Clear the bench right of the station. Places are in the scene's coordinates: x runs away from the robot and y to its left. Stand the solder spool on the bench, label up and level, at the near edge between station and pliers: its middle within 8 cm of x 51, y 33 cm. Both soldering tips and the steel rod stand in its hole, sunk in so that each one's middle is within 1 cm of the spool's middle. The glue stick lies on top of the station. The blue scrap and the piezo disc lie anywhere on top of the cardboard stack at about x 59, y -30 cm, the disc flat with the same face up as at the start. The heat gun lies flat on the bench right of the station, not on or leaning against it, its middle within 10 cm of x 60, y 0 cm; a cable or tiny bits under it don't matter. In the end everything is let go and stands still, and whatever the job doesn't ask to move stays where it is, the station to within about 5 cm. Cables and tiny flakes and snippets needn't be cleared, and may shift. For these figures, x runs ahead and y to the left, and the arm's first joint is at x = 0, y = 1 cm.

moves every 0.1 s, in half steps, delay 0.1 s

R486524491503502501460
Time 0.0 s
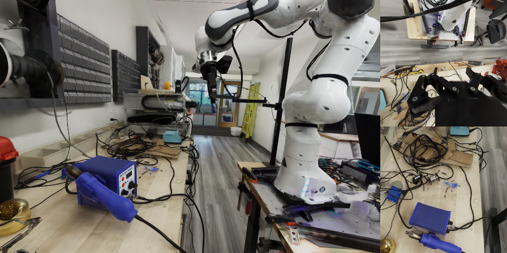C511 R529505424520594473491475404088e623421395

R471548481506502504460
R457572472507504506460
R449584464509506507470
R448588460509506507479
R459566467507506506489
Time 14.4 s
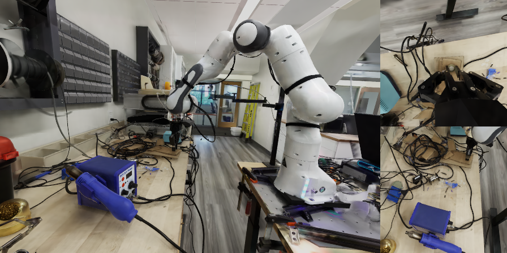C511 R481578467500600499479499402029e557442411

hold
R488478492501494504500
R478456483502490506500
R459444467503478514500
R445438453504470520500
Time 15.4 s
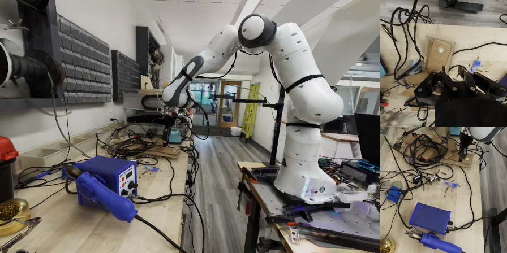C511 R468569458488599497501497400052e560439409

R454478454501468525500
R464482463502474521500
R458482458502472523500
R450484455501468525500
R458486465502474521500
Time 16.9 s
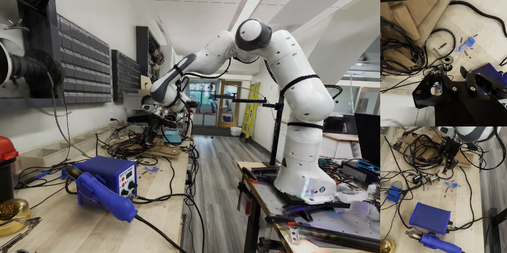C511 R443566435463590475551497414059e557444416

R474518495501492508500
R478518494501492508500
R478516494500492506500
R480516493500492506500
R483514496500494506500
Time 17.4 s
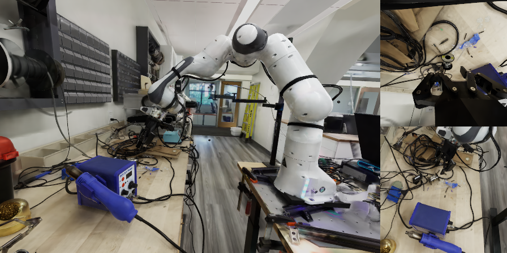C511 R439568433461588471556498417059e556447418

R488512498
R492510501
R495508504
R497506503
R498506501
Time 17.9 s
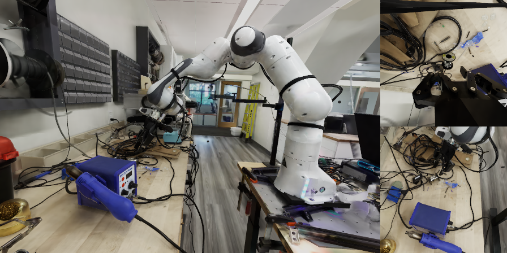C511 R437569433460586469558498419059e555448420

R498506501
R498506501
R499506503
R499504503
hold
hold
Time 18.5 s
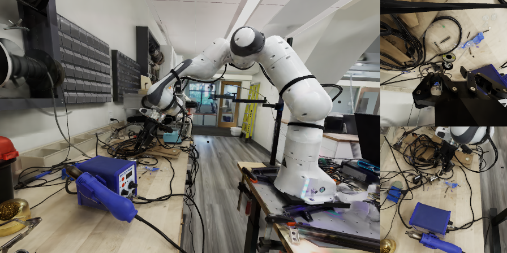C511 R437570433460586470558498419059e555449420

hold
hold
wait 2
R496514495
R488526492
R482538488500502500500
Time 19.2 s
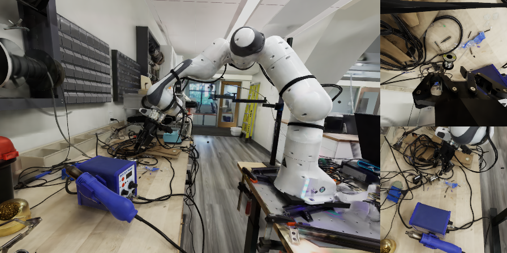C511 R437570433460586470558499419059e554449420

R476546488
R472548489500504500500
R468546491
R464548490
R464548490
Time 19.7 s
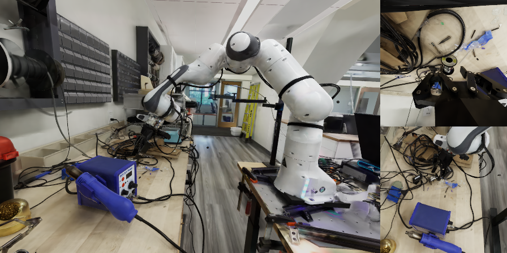C511 R434578430460587471558500418059e550454420

R465544492
R470538495
R475526501
R481516505
R486508508
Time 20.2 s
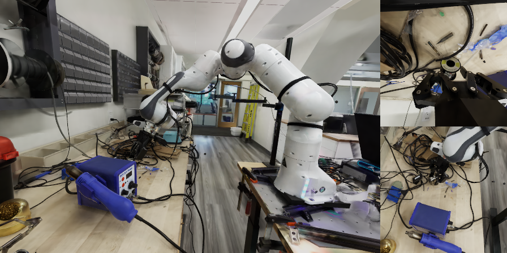C511 R431585427459586471558499418059e546460421

R488502509
R492500507
R494500507
R494500507501502497460
R496502506501502497460
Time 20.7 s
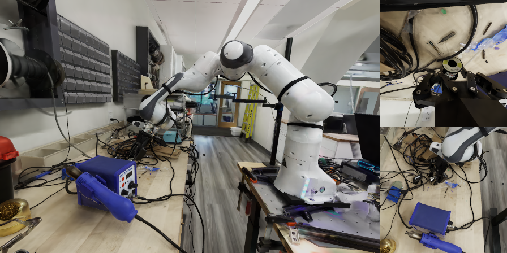C511 R430586427459586471557500418057e545461421

R497502503501502497460
R500502500499500498460
R502502499499500498461
R502502499499500498461
R502502499499498498461
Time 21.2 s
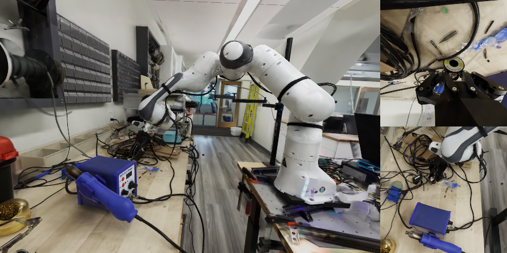C511 R429586428459587472556500417039e545461420

hold
hold
hold
hold
R512478487
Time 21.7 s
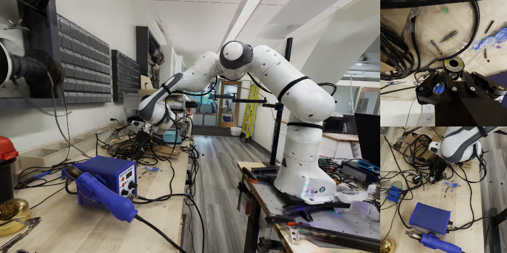C511 R429586428459587472557500418039e545461420

R520454475
R539440457499512498490
R558426441499524498490
R562424444502526499490
R575424440504536500490
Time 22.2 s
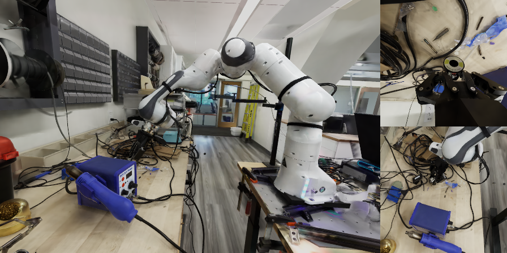C511 R431583424459587472553497415039e546458418

R589428442506544498490
R580440458506538498490
R587442453507540495490
R589442454509546494490
R576448468507540497490
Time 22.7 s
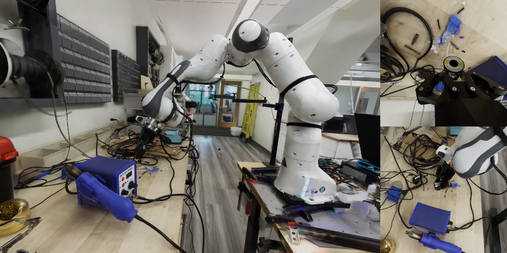C511 R439577413457588481533496406039e551447408

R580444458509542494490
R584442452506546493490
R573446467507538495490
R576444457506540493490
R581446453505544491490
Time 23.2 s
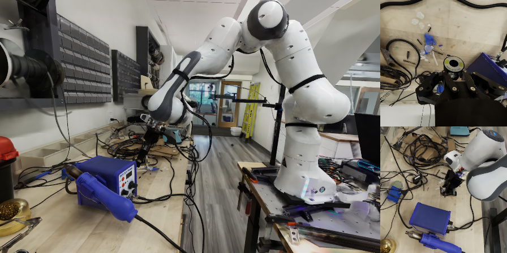C511 R449573404461592494509497400039e556440392

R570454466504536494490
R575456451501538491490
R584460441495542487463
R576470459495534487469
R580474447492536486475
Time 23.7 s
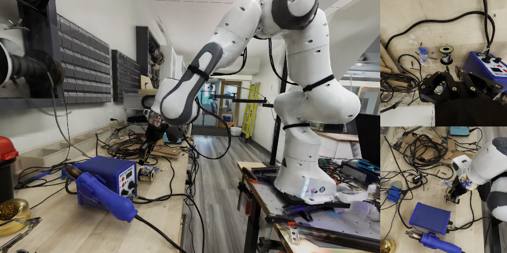C511 R456567396466594506485501401023e563435377

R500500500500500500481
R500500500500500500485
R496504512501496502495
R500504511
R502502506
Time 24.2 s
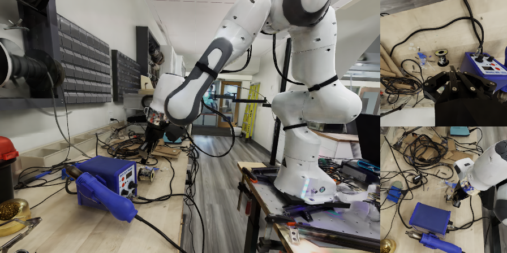C511 R458566392469595509478502402000e566434373

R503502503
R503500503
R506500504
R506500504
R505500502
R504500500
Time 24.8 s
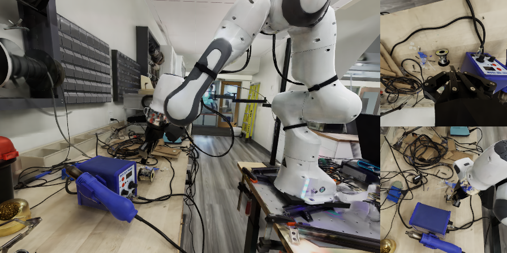C511 R458566393469595509479503402000e566434373

R505500496
R507500495
R507500495
R506498498
R504496499
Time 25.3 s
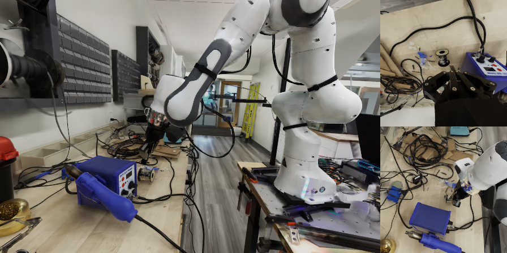C511 R458567393468594509479502402000e565434373

R502496499
R502496499
R517498511498494507540
R527500519499486513540
R536502527500484517540
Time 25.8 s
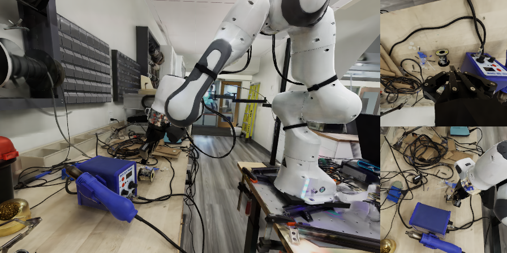C511 R458567393466594508481501402007e566434374

R535500525501486513540
R530502521501488513537
R520502514498488512528
R517506511498488512519
R514510514499490509510
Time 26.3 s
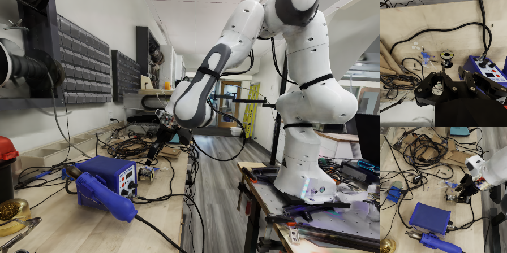C511 R463567397456590505489500401053e566432384

R515512516499490509500
R513516512499490509500
R511520506498490507500
R505522502500494504500
R500522496
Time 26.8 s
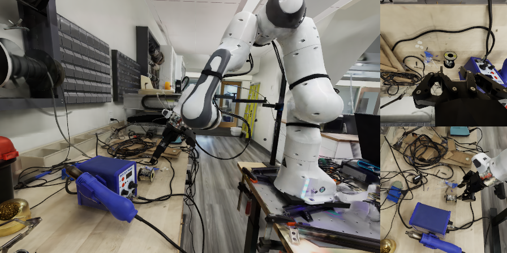C511 R466567401450587503495500400059e567432396

R496520489
R492518486
R493518488
R493518492
R493518494
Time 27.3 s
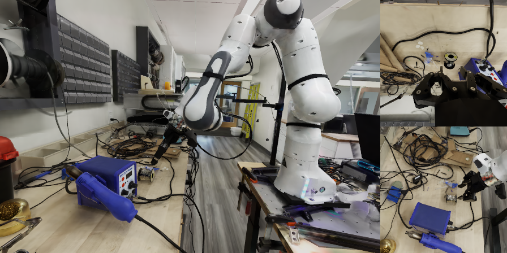C511 R467568401450586502496501400059e567432398

R492514497
R491508499
R489502500
R492496501
R494496502
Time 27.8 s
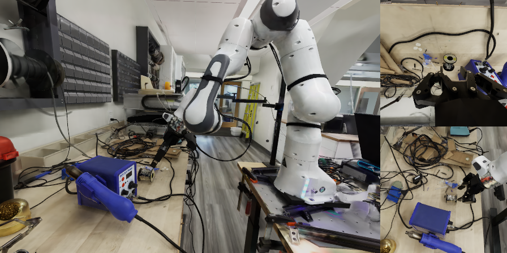C511 R466570400450587501496500400059e565433399

hold
hold
hold
hold
hold
